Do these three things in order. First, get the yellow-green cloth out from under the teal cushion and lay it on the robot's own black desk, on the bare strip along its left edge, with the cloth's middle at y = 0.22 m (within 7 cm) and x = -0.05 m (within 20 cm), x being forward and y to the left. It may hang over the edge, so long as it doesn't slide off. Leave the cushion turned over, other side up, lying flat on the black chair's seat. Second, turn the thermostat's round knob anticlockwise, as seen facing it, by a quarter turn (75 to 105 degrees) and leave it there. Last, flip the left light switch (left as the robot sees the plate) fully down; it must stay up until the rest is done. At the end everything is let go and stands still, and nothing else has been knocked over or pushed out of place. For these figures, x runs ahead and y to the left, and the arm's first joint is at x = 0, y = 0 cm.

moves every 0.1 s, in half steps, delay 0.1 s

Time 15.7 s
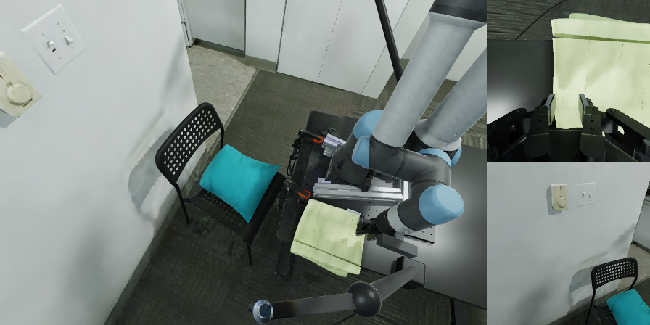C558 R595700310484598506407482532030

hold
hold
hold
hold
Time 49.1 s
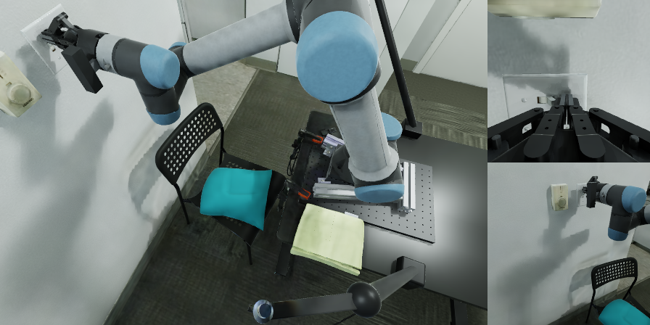C558 R392583385407500536500400500001

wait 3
R501500499
R501502499
R501506499
R501512499
R503520497
R504526496
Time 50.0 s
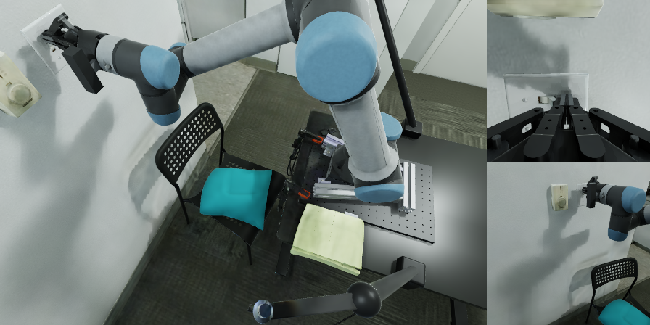C558 R392583385407499536501400500001

R506530497
R506536497
R503538497
R503538497
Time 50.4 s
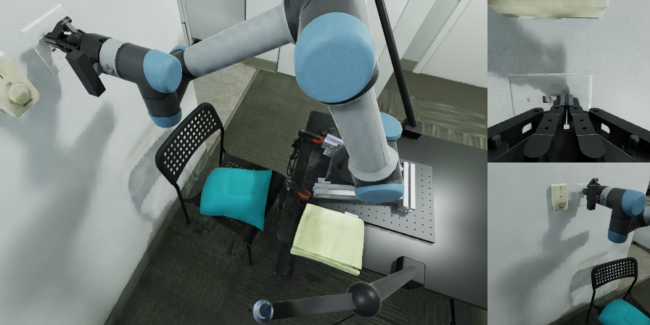C558 R393585384407498536502400500001

R500534497
R499528499
R511524494
R524518489
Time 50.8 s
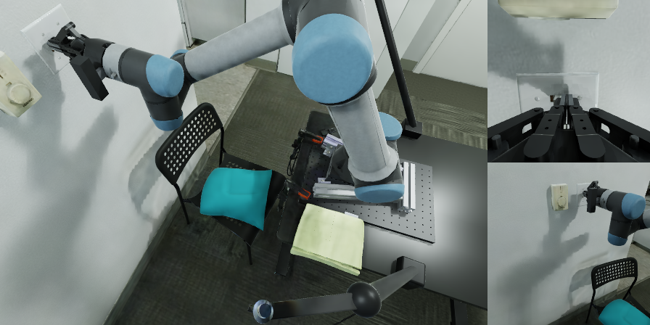C558 R394587384407499536501400500001

R548514479500500497514
R570508470500500497509
R601502458499500499534
R625500450500500500534
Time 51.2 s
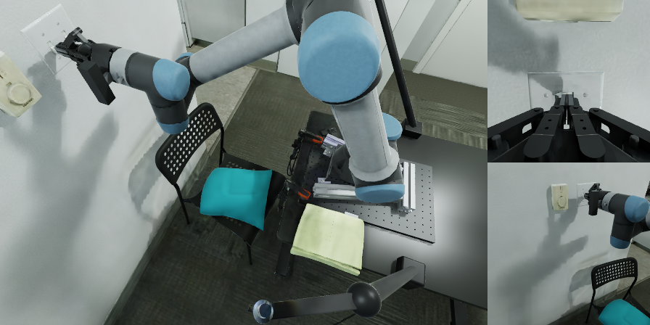C558 R399589382407500536500400500013

R632498448500500500540
R632498448500500500540
R609496457500500500536
R585496465500500500524
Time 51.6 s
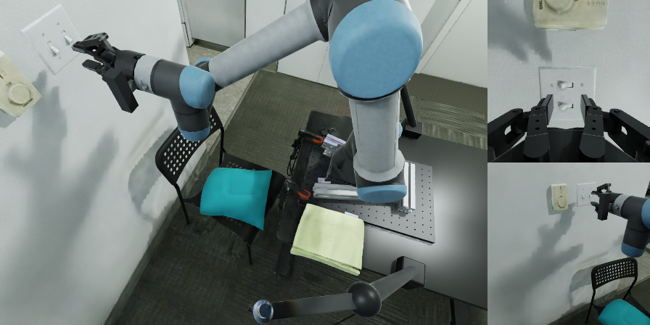C558 R414590376407500536500400500048

R557496477500500500511
R536496485500500500508
R520496491
R511496494
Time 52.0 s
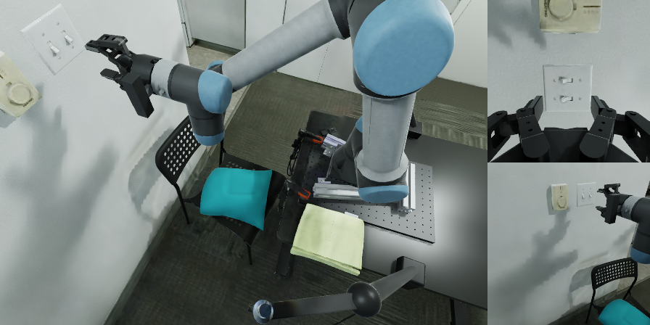C558 R420589374407501536499400500059

R507498496
R506498497
R506498497
R504498498
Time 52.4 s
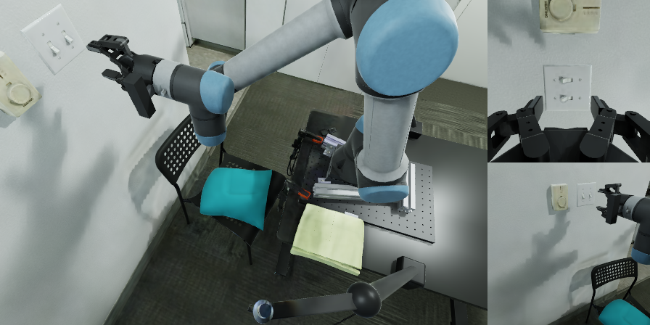C558 R421589373407501536499400500059

hold
hold
hold
hold
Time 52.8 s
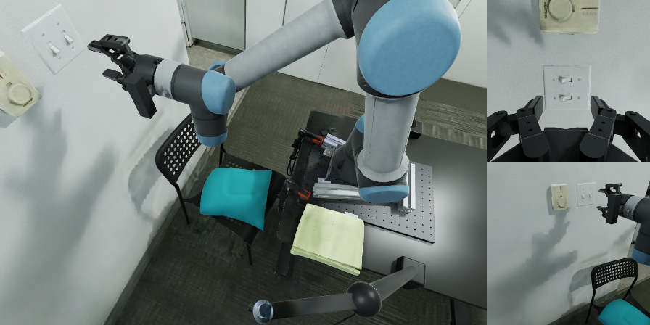C558 R421589373407500536500400500059

hold
hold
hold
hold
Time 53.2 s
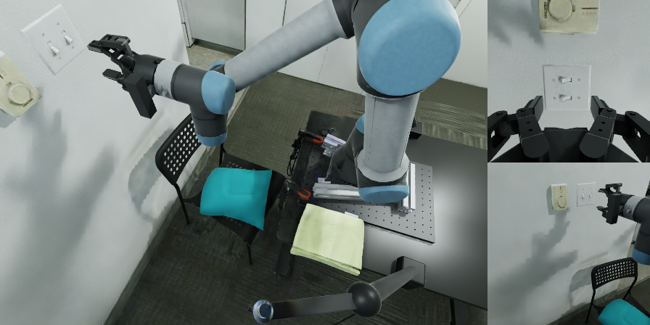C558 R421589373407500536500400500059

hold
hold
hold
hold
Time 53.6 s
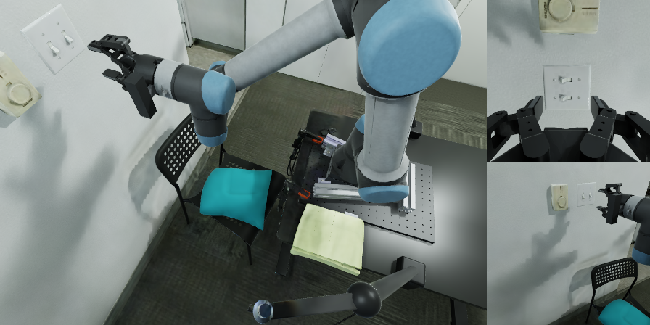C558 R421589373407500536500400500059

hold
hold
hold
hold
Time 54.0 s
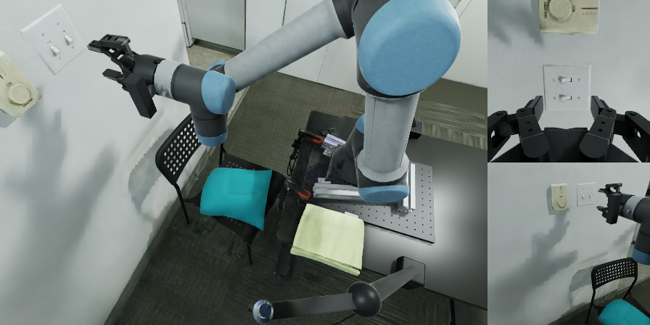C558 R421589373407500536500400500059

done
